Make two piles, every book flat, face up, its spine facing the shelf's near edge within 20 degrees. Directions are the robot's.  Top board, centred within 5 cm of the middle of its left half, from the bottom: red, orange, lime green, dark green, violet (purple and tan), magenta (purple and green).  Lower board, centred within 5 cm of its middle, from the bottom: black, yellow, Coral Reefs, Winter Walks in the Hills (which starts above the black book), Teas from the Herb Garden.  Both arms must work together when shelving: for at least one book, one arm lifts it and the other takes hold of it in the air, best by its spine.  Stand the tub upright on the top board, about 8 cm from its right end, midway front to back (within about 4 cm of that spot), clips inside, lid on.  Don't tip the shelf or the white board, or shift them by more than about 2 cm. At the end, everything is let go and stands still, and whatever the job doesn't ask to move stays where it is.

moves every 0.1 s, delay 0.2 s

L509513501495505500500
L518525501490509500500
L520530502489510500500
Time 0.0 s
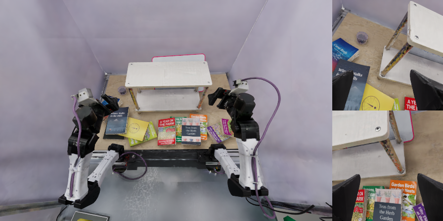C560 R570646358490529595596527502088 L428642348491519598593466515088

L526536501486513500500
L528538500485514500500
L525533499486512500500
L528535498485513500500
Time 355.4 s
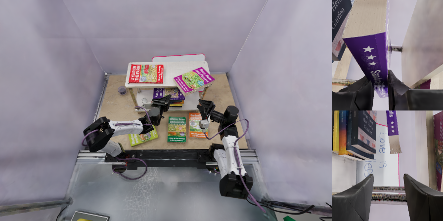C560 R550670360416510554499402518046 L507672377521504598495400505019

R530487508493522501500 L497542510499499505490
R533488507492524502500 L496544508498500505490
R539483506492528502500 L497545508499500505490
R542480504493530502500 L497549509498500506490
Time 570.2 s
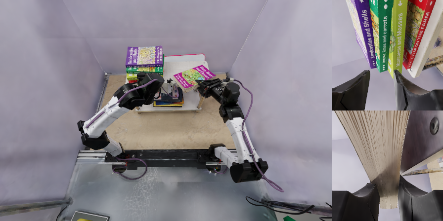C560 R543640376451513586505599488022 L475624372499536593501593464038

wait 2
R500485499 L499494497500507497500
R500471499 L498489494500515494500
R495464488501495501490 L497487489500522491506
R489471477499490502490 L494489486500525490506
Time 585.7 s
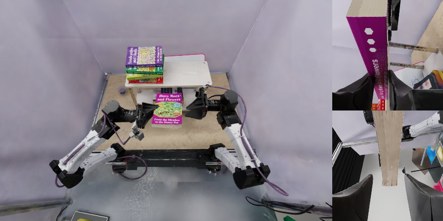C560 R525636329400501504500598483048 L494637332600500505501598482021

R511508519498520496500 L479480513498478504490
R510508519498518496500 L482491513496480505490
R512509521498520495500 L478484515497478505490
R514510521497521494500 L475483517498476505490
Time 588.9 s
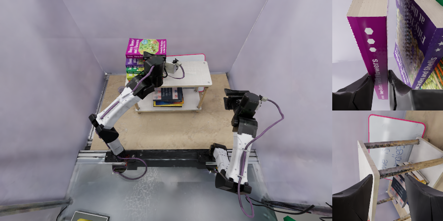C560 R585648363520538590517589458048 L479610394490508599499600491021

R505497503501503499500 L489506497502497499490
R504497502 L490510498
R503496501 L489509497
R502496501 L488508497
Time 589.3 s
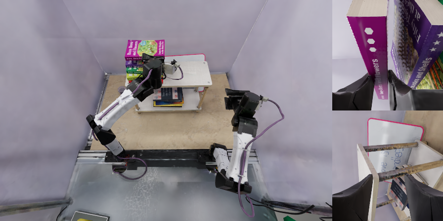C560 R587649363523539589516589457048 L478613394490506599501600494021

R500496501 L487506496
R499497501 L487504495
R499498501 L488502495
L489501494
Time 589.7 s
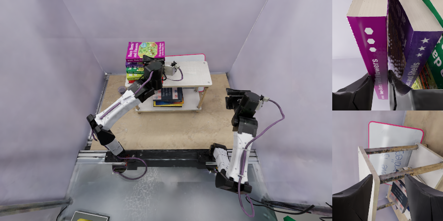C560 R587648364524538589517589458048 L478616395489506599501600494021

L490500494
L490501494
L490501494
L490501494
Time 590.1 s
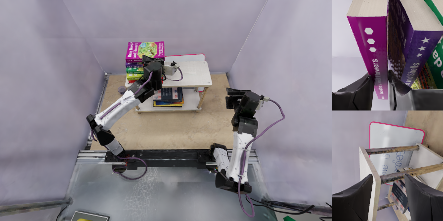C560 R587647364524537590517589458048 L478615395489505599502600495021

L491500495
L493500496
L496501498
L499504500
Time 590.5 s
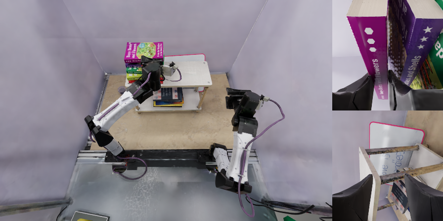C560 R587647364524537589517589458048 L475614394488505599502600495021

L501505501498499502490
L501505502498499502490
L501505502
L502504502
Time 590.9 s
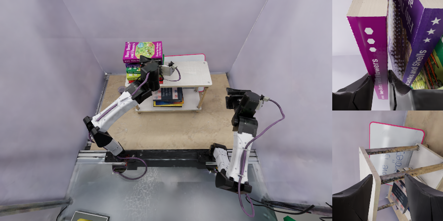C560 R587647364524537589516589458048 L475614393488505599502600495021

L502503502
L502502502
L502502502
L502502502
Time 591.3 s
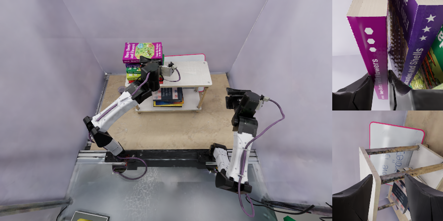C560 R587647364524537589516589458048 L474615393487506599500600494021

L502501502
L502501501
hold
L500498500
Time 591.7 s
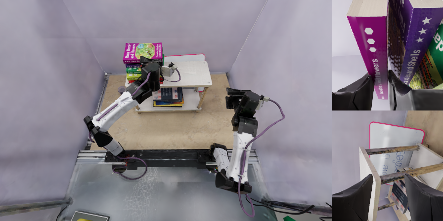C560 R587647364524537589516589458048 L475616394487506599500600493021

L500498500
L500498500
L500498500
L500498500
L500498500
L500498500
L500498500
L500497500497501499490
L500496501493501499490
L499496502490501499514
L499499502487501500506
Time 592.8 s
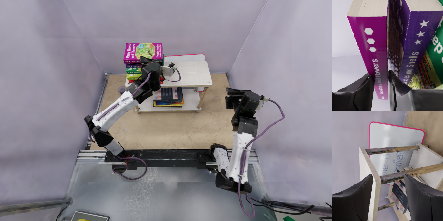C560 R587647364524537589516589458048 L475615394487508599500600492021

L499506501484502501518
L501514502482502503509
L502522492483502505509
L503528483485502507500
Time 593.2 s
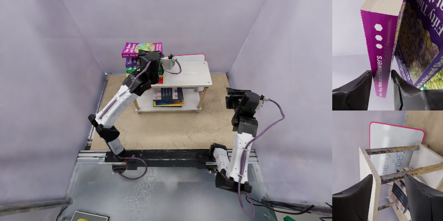C560 R587647364524537589516589458048 L474608395487512598507599488034

L503531476488502508500
L503525472491502506500
L501524470494502504500
L497521471497501502500
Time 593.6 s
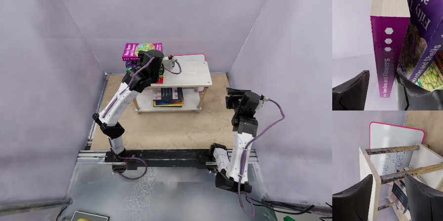C560 R587647364524537589516589458048 L475613393487523596503597477039

L494516471
L496509473
L498503475
L499505477
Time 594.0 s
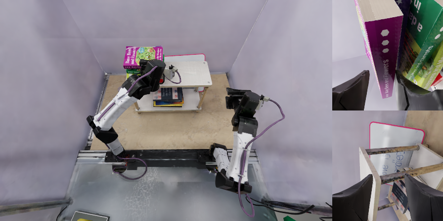C560 R587647364524537589516589458048 L475618386488525596501597475039

L498507480
L497507481
L496508482498498502500
L496508481498499503500
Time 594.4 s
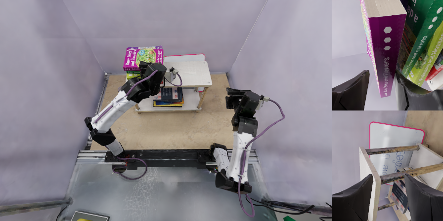C560 R587647364524537589516589458048 L476617382489524597503597477039

L495509481497499504500
L494508484497499504500
L493508487497499505500
L493508489497499505500
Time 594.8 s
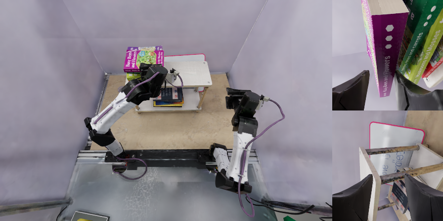C560 R587647364524537589516589458048 L476617379489524597505597477039

L494507490498499505500
L494506490498499505500
L494506490498499505500
L495505492498499504500
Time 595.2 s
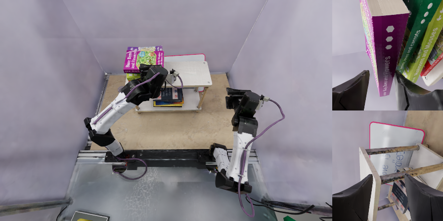C560 R587647364524537589516589458048 L476618379488524596504597476039

L496505495498500503500
L498504498
L500503500
hold
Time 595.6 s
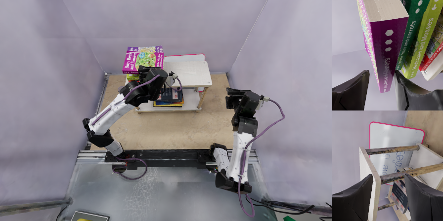C560 R587647364524537589516589458048 L475619376487525596502597475039

hold
hold
hold
hold
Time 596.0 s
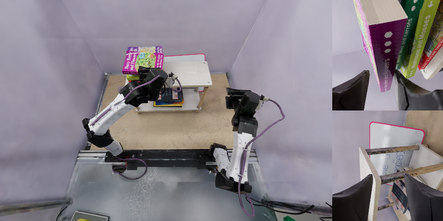C560 R587647364524537589516589458048 L474619376487526596501597474039

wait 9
L501498505
L501497509
L501497513
L502498517
L501499521
L501499522
L501499522
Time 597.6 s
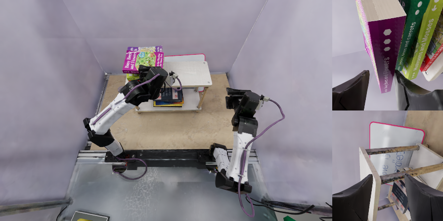C560 R587647364524537589516589458048 L475618379487526596500597474039

L501499521
L501498517
L501498516
L502498515
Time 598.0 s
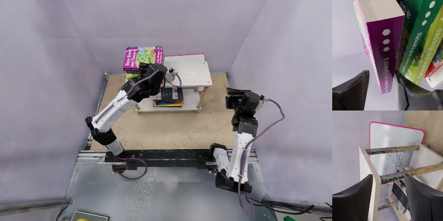C560 R587647364524537589516589458048 L475619383487526596500596473039

L501499514
L501502512
L501505509
L501506508
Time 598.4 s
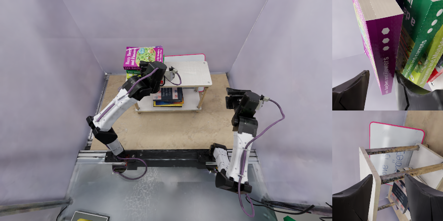C560 R587647364524537589516589458048 L475619386487526596500596474039

L500507507
L499505506
L498505504
L497505504
